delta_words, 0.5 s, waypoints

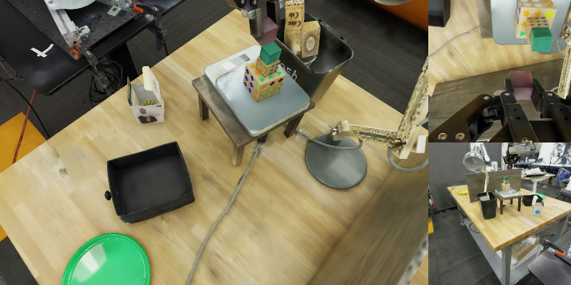R 72 265 326, 21 89 -41, 88 1 47, 25. Camera 618, 0 89 45, 100 0 0

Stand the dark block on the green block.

R right 23 down 27 away 30 ccw 3 close 25
